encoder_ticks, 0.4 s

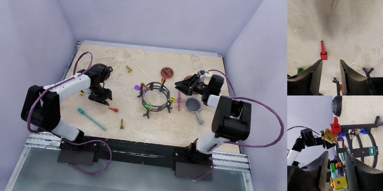R joints -10 96 41 26 -66 57, 354 -199 148, 51 83 -21, -2 -23 -97, 31. L joints -18 89 55 -53 0 -93, 247 193 61, 5 -2 -100, 97 -24 5, 34. Camera -118 -37 864, 47 3 -88, 10 -99 2
1929,3140,2513,2341,1296,2691,31,1842,3060,2679,1441,2043,987,34

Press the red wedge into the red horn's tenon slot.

1929,3140,2513,2341,1296,2691,32,1841,3049,2649,1426,2050,972,34
